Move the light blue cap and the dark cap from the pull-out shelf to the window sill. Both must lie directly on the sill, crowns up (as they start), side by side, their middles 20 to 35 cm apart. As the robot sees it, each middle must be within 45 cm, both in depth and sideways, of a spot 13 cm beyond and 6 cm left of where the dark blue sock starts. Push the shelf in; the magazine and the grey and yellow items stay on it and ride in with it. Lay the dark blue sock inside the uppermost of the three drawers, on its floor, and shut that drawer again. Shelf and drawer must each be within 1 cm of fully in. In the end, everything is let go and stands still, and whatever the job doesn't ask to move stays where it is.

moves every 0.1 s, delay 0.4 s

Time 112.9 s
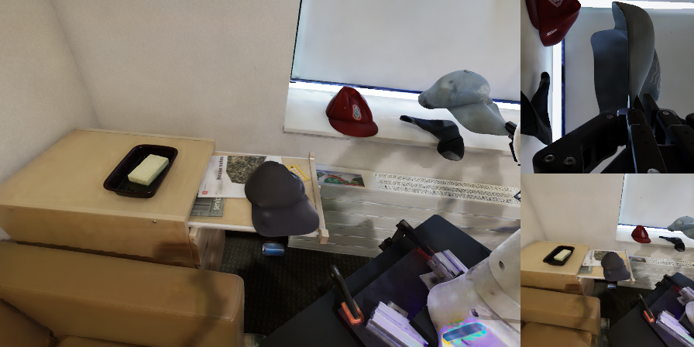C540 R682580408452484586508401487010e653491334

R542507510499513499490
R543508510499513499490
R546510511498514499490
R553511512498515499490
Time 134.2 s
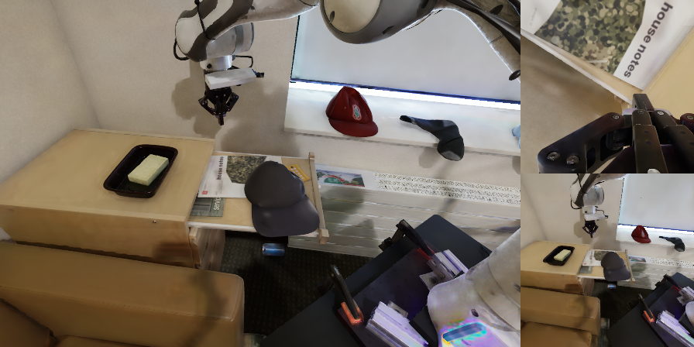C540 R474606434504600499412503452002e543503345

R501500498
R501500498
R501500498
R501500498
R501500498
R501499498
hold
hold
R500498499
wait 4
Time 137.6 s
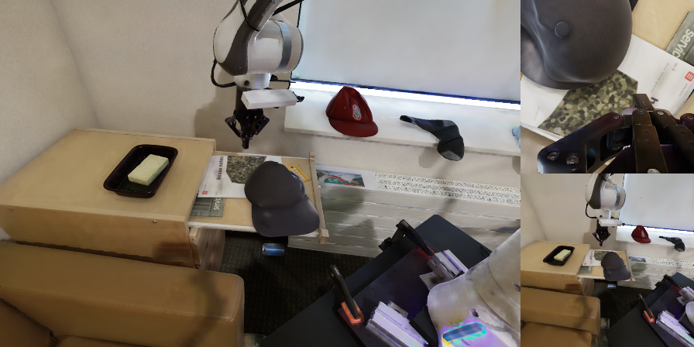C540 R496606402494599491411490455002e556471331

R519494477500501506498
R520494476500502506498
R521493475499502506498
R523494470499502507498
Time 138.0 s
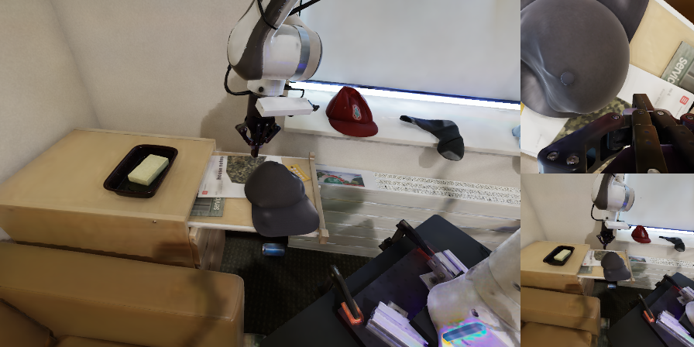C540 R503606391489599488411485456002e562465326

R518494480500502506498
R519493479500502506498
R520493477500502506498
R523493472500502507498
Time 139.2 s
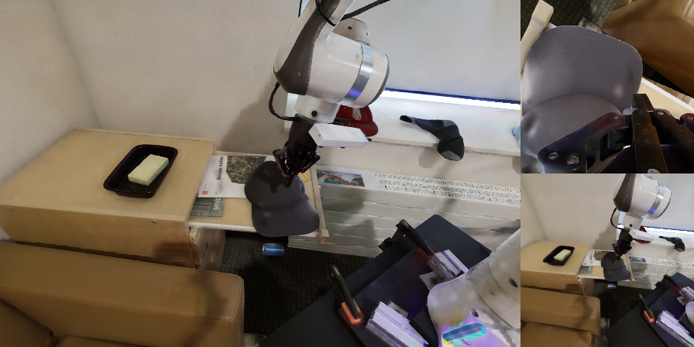C540 R523606361478596481413472459002e576453312

R513529484502502502498
R512535486
R506529495
R503535499
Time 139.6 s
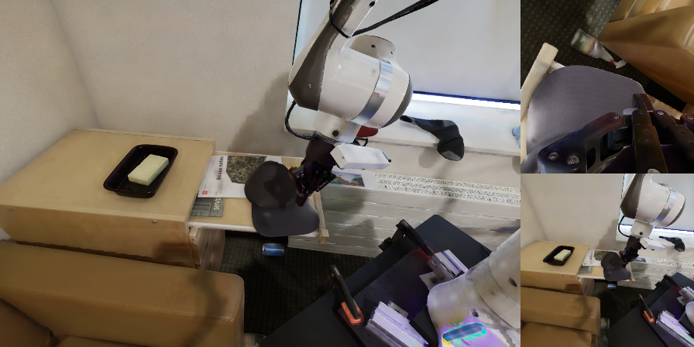C540 R530610350474595480414468460002e577452310

R500540502
R497539505
R494546509
R491552513
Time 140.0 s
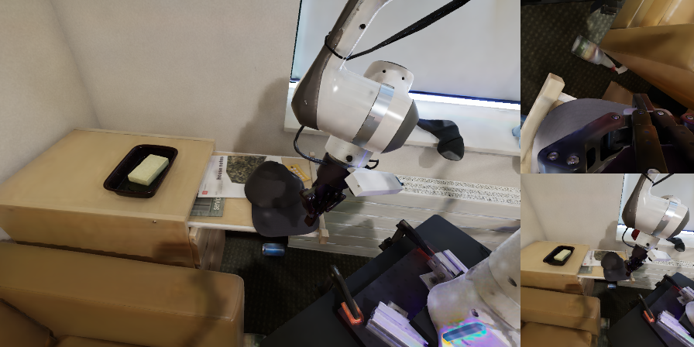C540 R535617343473595481414468460002e575454312

R490553516e463546550
R490554516e465548547
R492542523501500500498
R494530530502498500498
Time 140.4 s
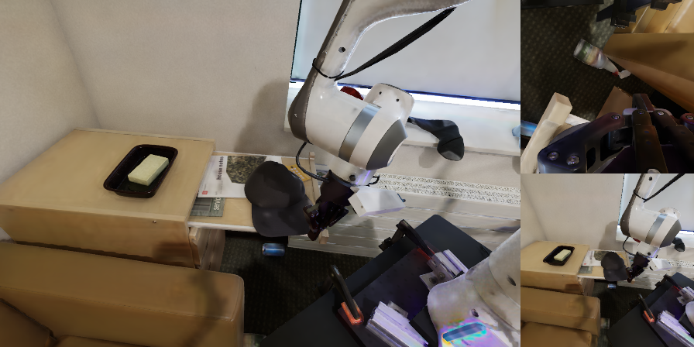C540 R538626339474595481414468460002e568459320

R494519535503497500498
R495512537503496501498
R496509535502496501498
R497508532502497501498
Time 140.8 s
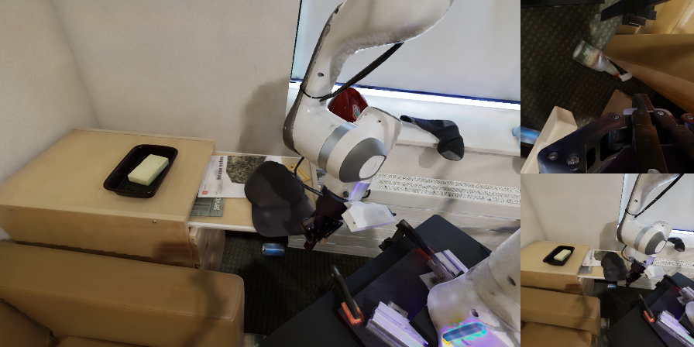C540 R538637339473594480415467459002e562468330

R496508528
R495508523500500501498
R495508522
R494508522499501501498
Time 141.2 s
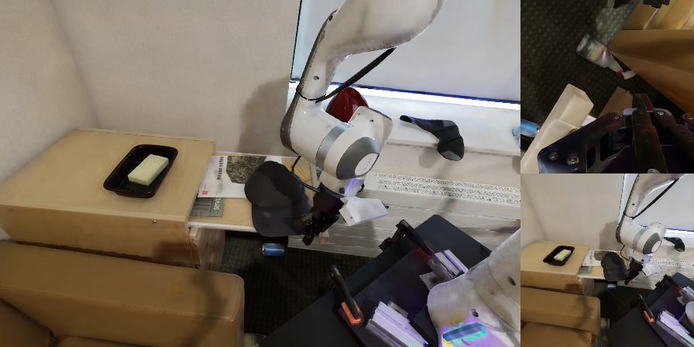C540 R538639345474595480418468453002e561470333

R494508523499501501498
R494508524500500501498
R494508522
R494508519
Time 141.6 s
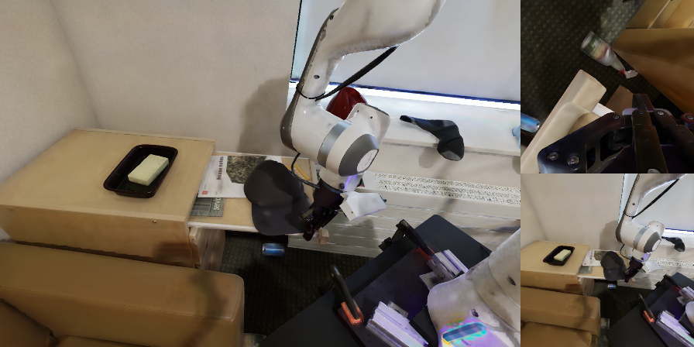C540 R539639349476595480419469450002e561470333

R493508516499503502498
R493508514499503502498
R493508514499503502498
R495507513
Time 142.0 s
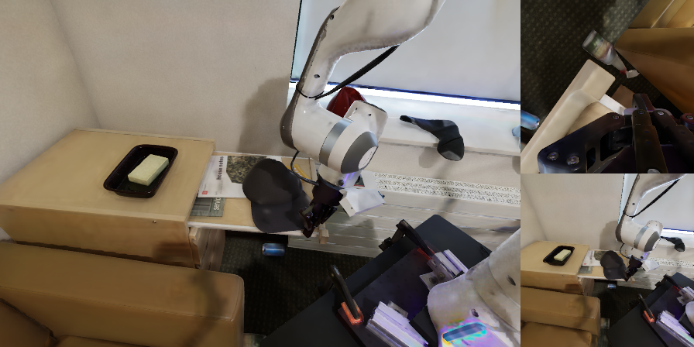C540 R539639351476595480420469448002e561470334

R497506509
R498503505
hold
hold
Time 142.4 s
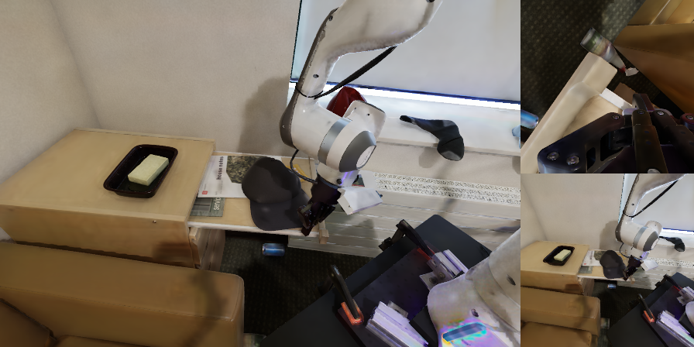C540 R538640353475595480420468449002e561471335

hold
hold
R503501508500497499498
R505501517500495499498
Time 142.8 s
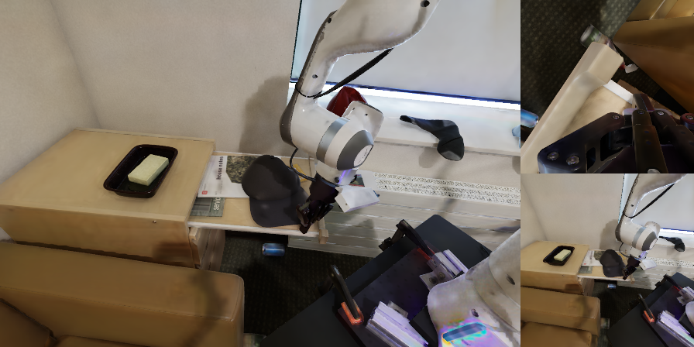C540 R538641355474594480419467451002e561473336

R505501517501496500498
R506501520501496500498
R500500500500500500498
R500500500500500500498
R499499494
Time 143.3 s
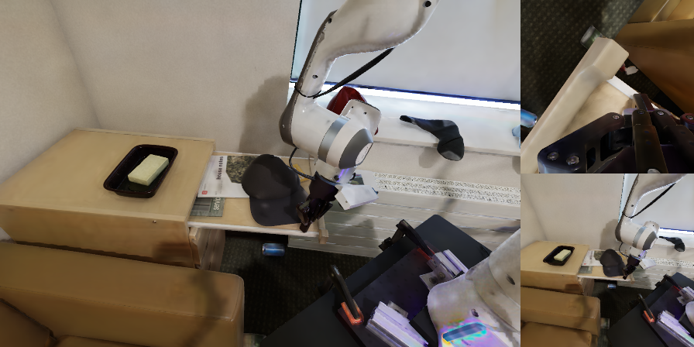C540 R538641357475594479421467449002e561473337

R499499494
R499499494
R499498496
R499496497
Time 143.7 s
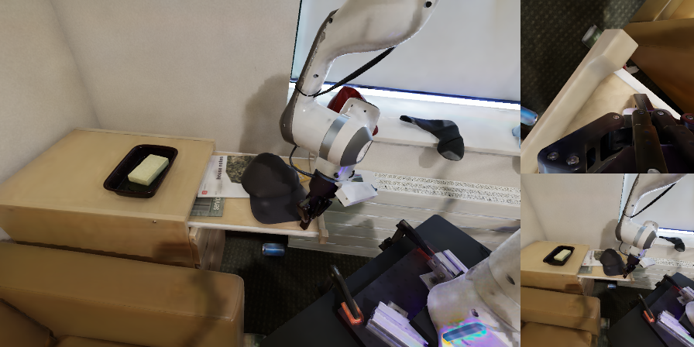C540 R538641358475594479421467448002e562473337

R502496505500499500498
R504496511500497500498
R505496515501496500498
R504496514501497501498
R503497512501497501498
R502497511500497501498
R502497511500497501498
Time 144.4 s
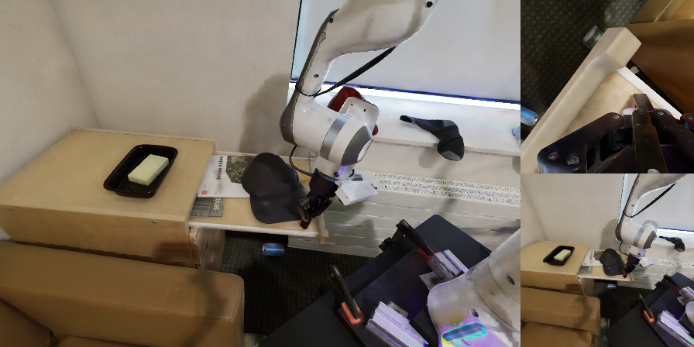C540 R539641360476594478422468447002e562473337

R502497512500497501498
R502497511501497501498
R502497511501497501498
R502497509
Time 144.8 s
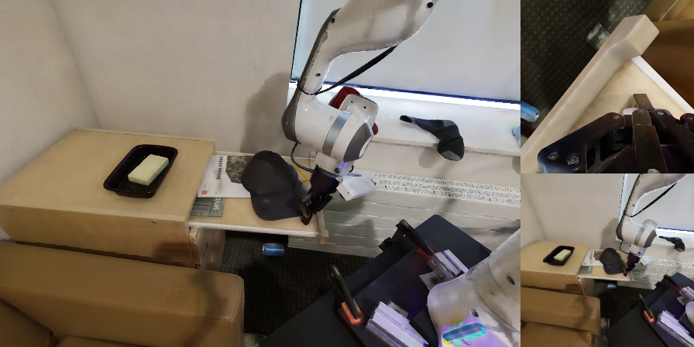C540 R540641363476595478424468444002e562473338

R501497506
R501497504
R500497503
R500497503
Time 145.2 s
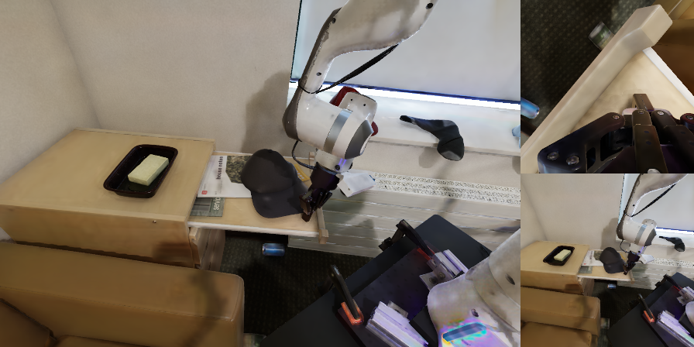C540 R541641366477595478425468442002e562474338

R500497503
R500497502
R500497501
R500497500
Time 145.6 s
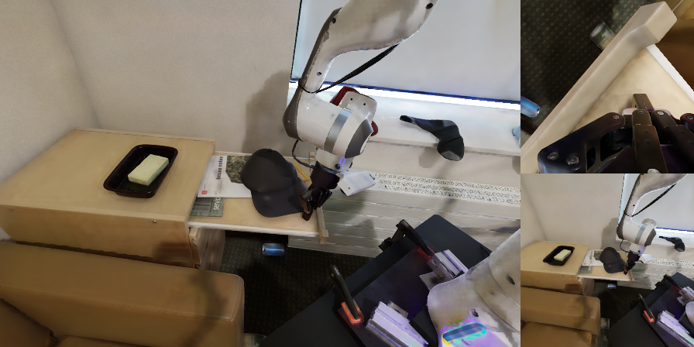C540 R541641366477595478425468442002e562474339

R500497500
R500497500
R500497500
R500497500
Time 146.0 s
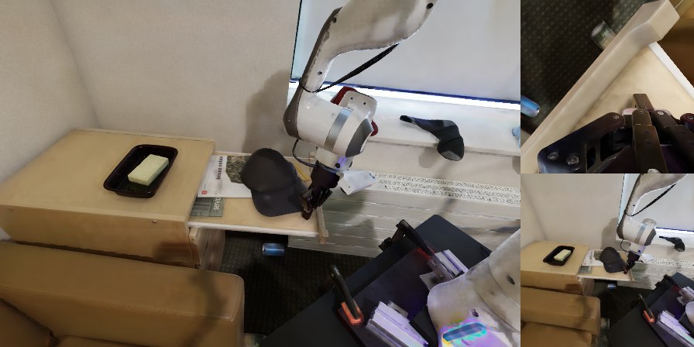C540 R541641367476595478426468441002e563474339

R500497499
R500497499
R500498499
R500498499
R500499498
R501499498
R501500498
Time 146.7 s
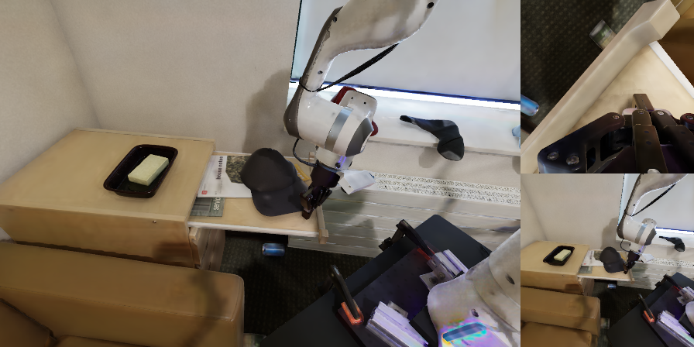C540 R541640367476595478426468441002e563474339

R501500498
R501500498
hold
hold
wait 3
